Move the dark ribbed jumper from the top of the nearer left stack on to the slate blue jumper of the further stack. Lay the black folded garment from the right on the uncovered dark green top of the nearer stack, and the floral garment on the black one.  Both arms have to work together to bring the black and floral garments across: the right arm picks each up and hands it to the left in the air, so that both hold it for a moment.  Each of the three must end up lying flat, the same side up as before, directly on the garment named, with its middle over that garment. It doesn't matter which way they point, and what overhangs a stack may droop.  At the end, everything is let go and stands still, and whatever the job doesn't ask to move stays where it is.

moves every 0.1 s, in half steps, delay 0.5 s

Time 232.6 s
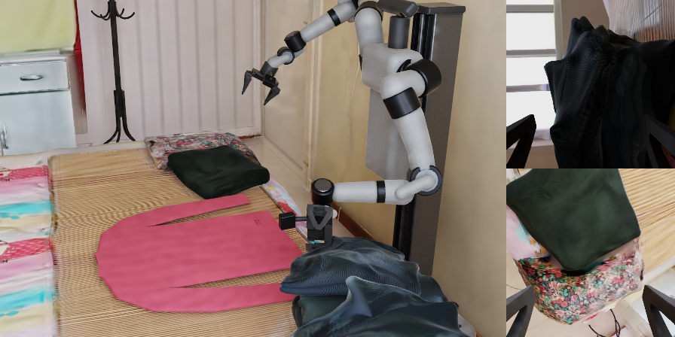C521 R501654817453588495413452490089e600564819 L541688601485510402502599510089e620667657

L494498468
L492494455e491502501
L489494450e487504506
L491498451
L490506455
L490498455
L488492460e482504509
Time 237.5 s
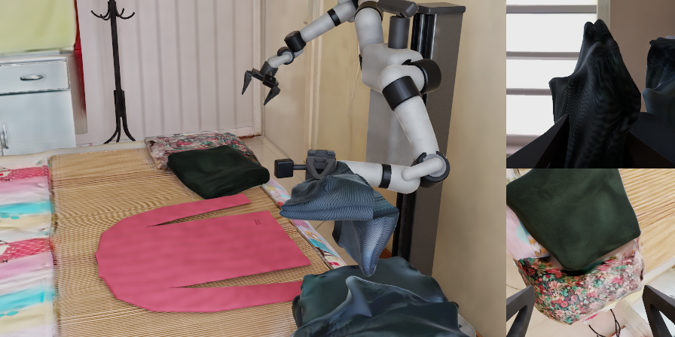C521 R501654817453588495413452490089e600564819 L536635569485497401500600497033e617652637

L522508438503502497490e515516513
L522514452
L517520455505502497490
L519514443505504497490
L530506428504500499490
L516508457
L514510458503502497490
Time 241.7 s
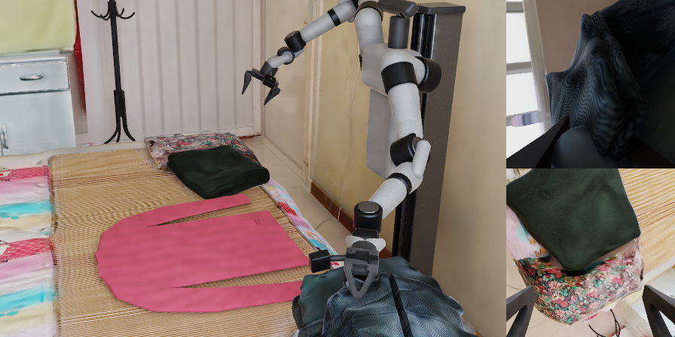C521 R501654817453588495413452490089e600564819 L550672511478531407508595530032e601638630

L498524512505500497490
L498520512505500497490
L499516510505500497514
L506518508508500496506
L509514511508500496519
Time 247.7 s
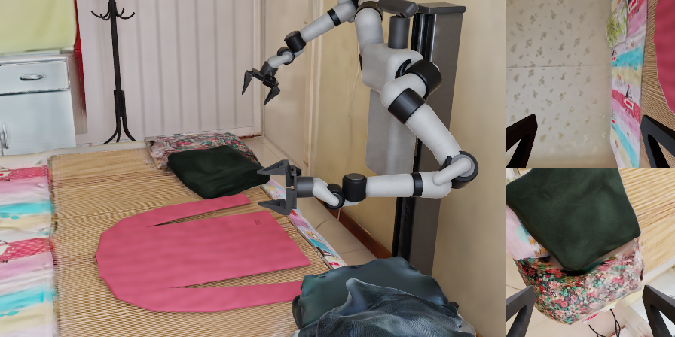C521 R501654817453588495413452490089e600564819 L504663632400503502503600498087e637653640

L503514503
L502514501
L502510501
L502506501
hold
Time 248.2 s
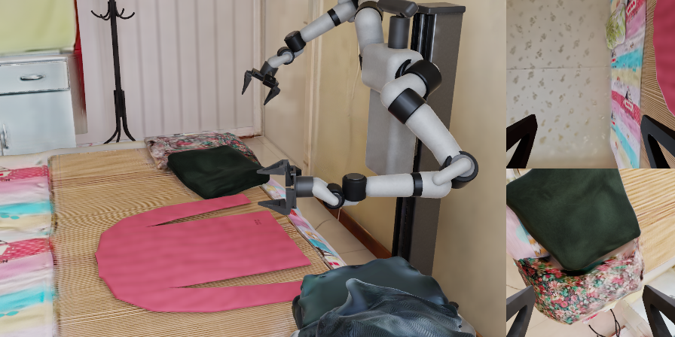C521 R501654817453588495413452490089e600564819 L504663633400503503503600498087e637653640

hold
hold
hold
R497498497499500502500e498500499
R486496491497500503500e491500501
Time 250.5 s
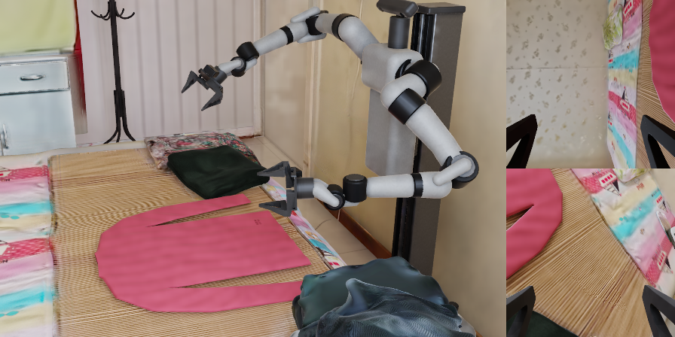C521 R447640762431557455428445541089e558586817 L504665633400505503505600499087e637653640

R480552517428538468500e508626469
R489568541428540464500e523624468
R500584563431540460500e535620465
R514590580433540461500e547612465
R528598593434540464500e556604464
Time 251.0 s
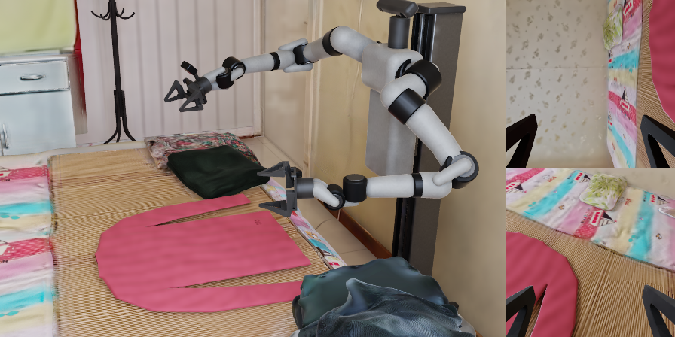C521 R435639748424538447438485577089e548610812 L504665633400505503505600499087e637653640

R544608603436540464500e565596462
R559616608440538466500e571586462
R573616610445536467500e573574463
R584610610450536473500e573564463
R590604605453534476500e571554462
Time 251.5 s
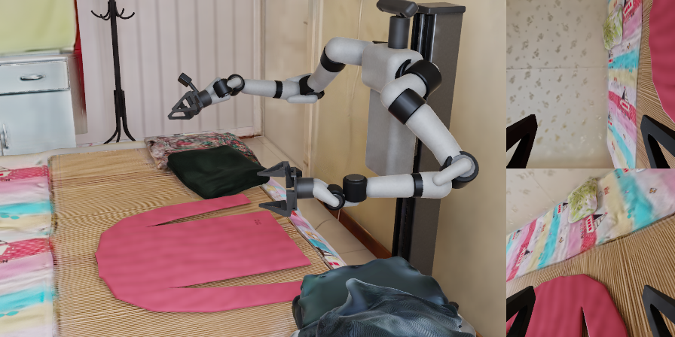C521 R431650761416529454473551582089e554639805 L504665633400505503505600499087e637653640

R597598595459530478500e569546464
R596586586464528482500e564536466
R591572574471526486500e558528471
R583562561477522488500e549522474
R571550546482518490500e539516477
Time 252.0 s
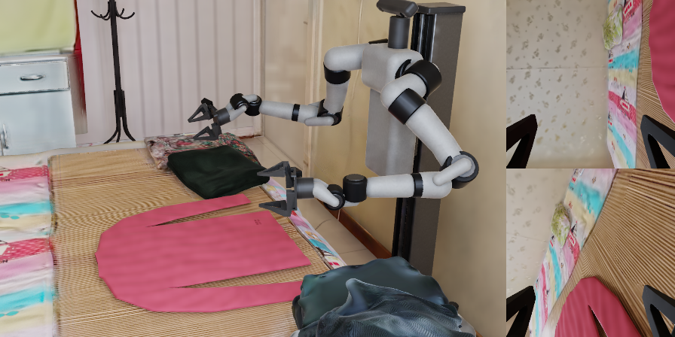C521 R447676793410531470516588544089e572660795 L504665633400505503505600499087e637653640

R553536532485512493500e528510484
R532520517490506497500e516506490
R515508507e508502496
R504502499
hold
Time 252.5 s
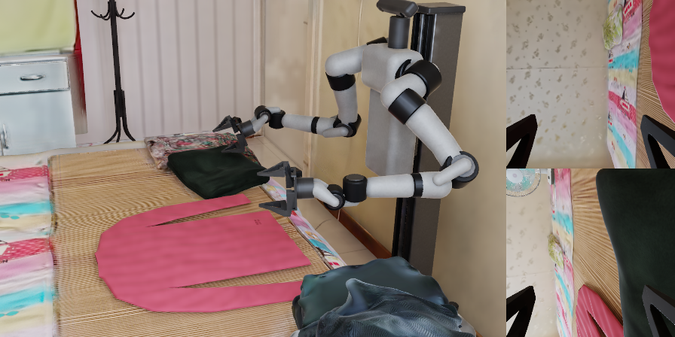C521 R468694814408536482534593514089e585667789 L504665633400505503505600499087e637653640

hold
hold
R501504498
R501508498
R501518498
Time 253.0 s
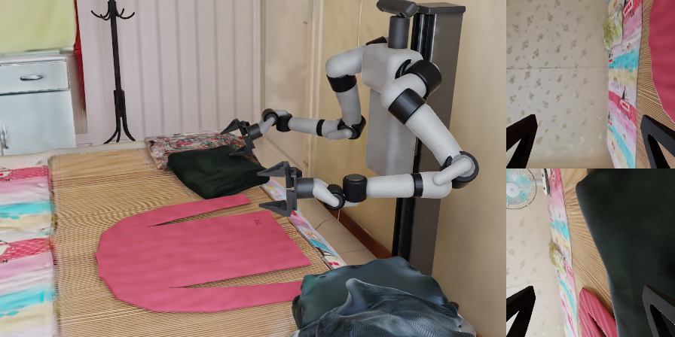C521 R474697817408537484536593507089e589669787 L504665633400505503505600499087e637653640

R501526498
R501534498
R499538496
R501536498
R505544497
R515548499
R526550498501500492500
R537550502501500490500
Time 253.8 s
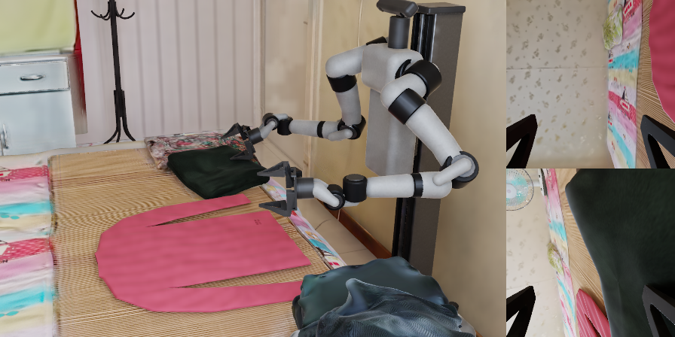C521 R474702818408536484536593506089e589669787 L504665633400505503505600499087e637653640

R551550506501500490500
R561552512500500487500
R568554516501502485500
R570556517501502485500
R570554517501502485500
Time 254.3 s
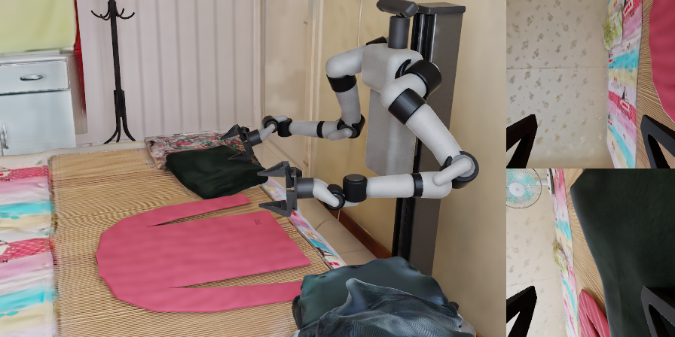C521 R473702818407532484531595507087e589668788 L504665633400505503505600499087e637653640

R570552517501502485500
R570552517501504485500
R568552516501504485500
R568552516501502485500
R568550516501502485500
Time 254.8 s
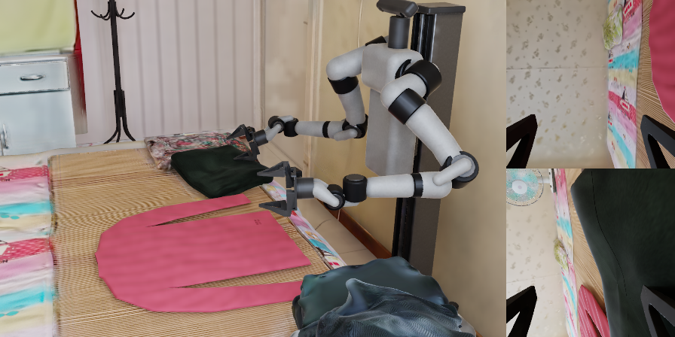C521 R479702820406531483530595508087e594669789 L504665633400505503505600499087e637653640

R568550516501502485500
R565540515501502485500
R561528512500502487500
R556506510500502487500
R549482505499502489500
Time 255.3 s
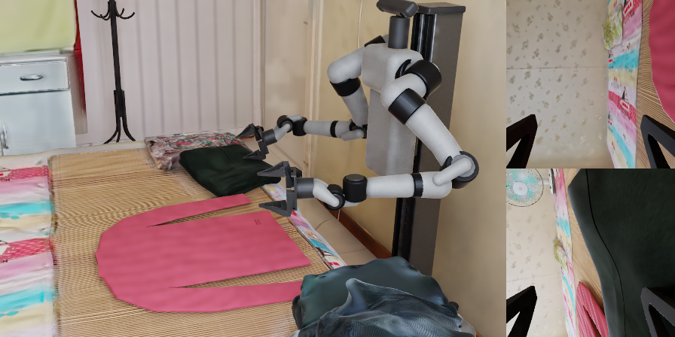C521 R488703823406531483530595508087e600669788 L504665633400505503505600499087e637653640

R552470509500502494500e521504473
R556466508e521504473
R561474507
R561486507
R558496510
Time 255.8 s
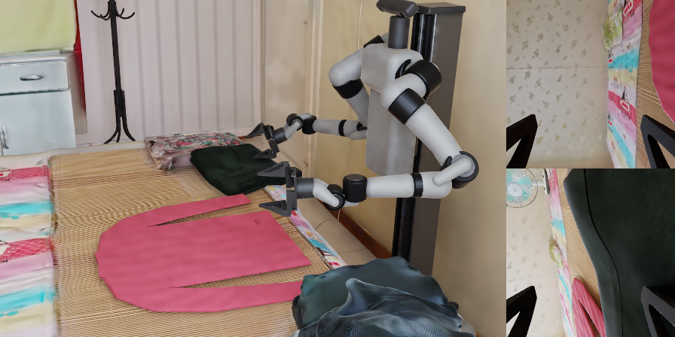C521 R497703825407534483533594507087e606668788 L504665633400505503505600499087e637653640

R546494507
R532492504e505502485
R526494504e497504484
R520496504
R516500503
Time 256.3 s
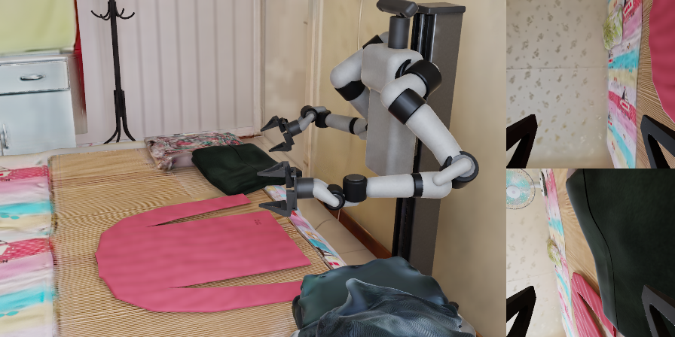C521 R513697829409538485537593506088e614669783 L504665633400505503505600499087e637653640

R515500505
R514500502
R512498502e490504491
R511498504e489504490
R509498505
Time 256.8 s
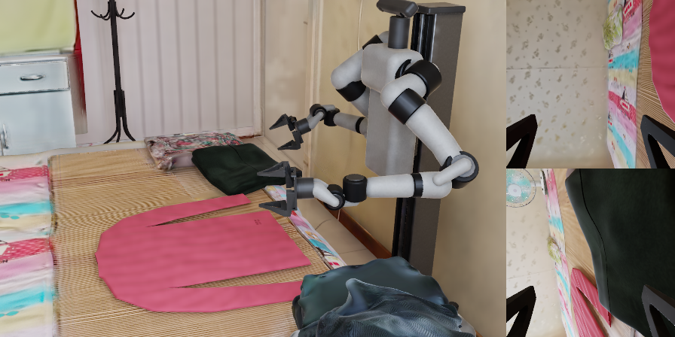C521 R521696830409537484536593507088e617668781 L504665633400505503505600499087e637653640

R506500502
R504500501
hold
hold
hold
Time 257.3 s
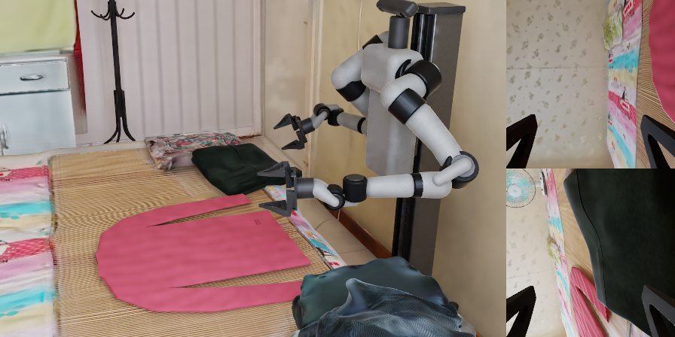C521 R524696830409537484537593507088e617668779 L504665633400505503505600499087e637653640

R503504503499496502500
R508510507499494504500
R520524517498490512500
R527532519499486516500e501486540
R534548524496486520500e512476554
R529550522494486525500
R517560512493486529500
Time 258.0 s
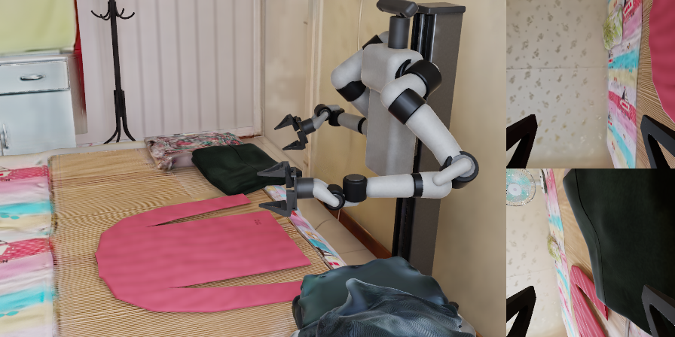C521 R525697830409536483536593507088e617668780 L504665633400505503505600499087e637653640

R513566513493492529500
R502562507493496529500e452492545
R495558503493498527500e426502535
R482542498496498524500
R475528498499496516500
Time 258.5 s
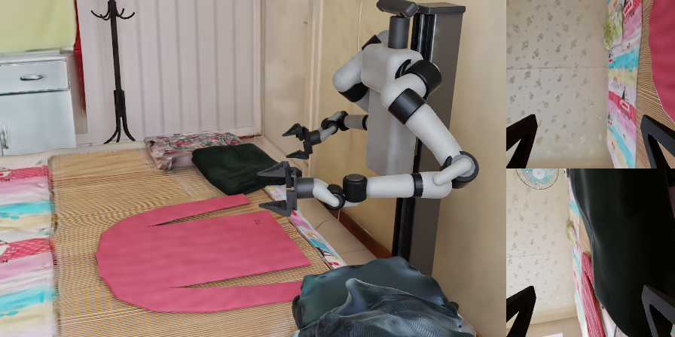C521 R532707834406517471516599505088e619664791 L504665633400505503505600499087e637653640

R479514506501498509500
R484506503
R485500499
R489500496
R479500493
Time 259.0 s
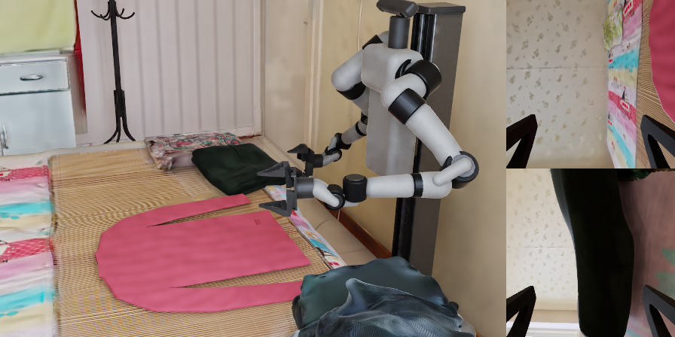C521 R534723835405494469495600497088e609662801 L504665633400505503505600499087e637653640

R470500488
R459498484
R457496484
R455492483
R454486487
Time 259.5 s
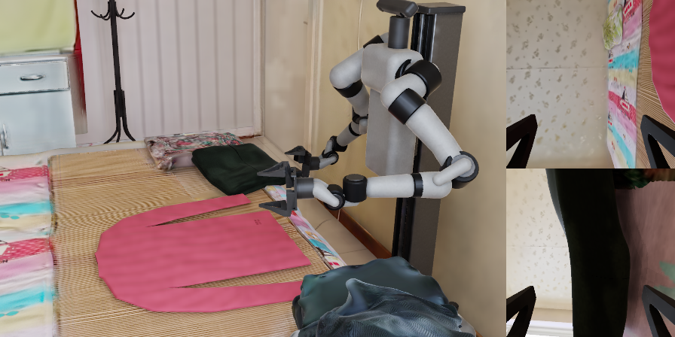C521 R531724835405491469492600497088e602661803 L504665633400505503505600499087e637653640

R456484488
R458486486
R464486488
R468486489
R477490493
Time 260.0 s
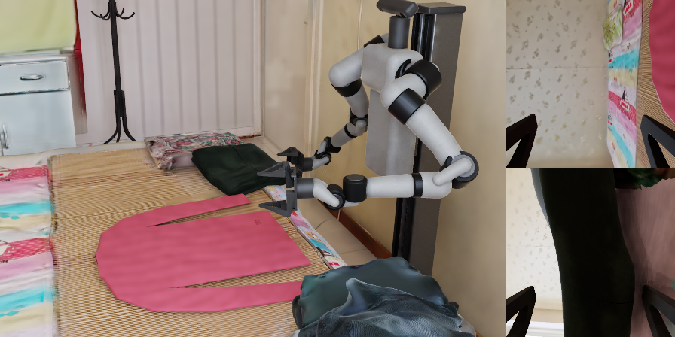C521 R523724832405493469493600498088e599662801 L504665633400505503505600499087e637653640

R483492494
R490494497499500502460e502496507
R492494498501500503460e504496508
R497500495503496499460
R498500499502498501460
